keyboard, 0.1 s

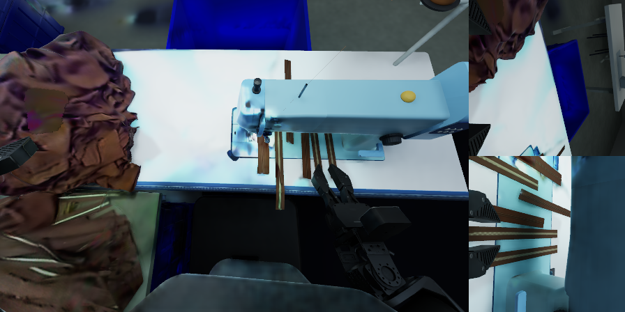R 244 483 72, -1 52 85, 100 0 1, 31. L -411 279 128, 35 59 72, 90 -1 -43, 108. Camera 522, -4 97 23, 100 4 0

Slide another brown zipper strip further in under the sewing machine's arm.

R> a2 w2 i1
